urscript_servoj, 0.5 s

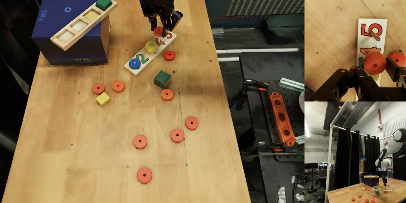R joints 0 15 -17 -120 6 134 -76, 550 -166 68, -1 0 -100, -81 58 0, 37. Camera 545 335 554, 2 -45 -89, -100 -6 0
servoj([-0.0082, 0.2572, -0.2941, -2.1012, 0.1119, 2.3382, -1.3304])
rq_move(142)

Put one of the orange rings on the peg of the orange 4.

servoj([-0.0069, 0.2539, -0.2944, -2.1116, 0.1096, 2.3486, -1.3277])
rq_move(254)
